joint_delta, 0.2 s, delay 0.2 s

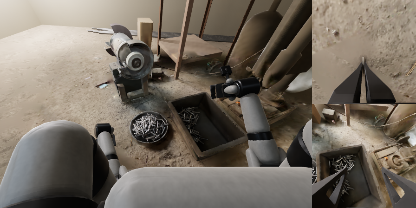R joints 0 19 5 -127 8 75 0, 586 -284 311, 73 -13 -67, 1 -98 20, 89. L joints 10 -3 24 -95 -27 70 -26, 420 343 13, 21 6 -98, 30 -96 1, 6. Torso joints 12. Base. Camera 65 59 748, 69 0 -72, 0 -100 0

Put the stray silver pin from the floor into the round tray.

L510507498470500523493494 B500500500
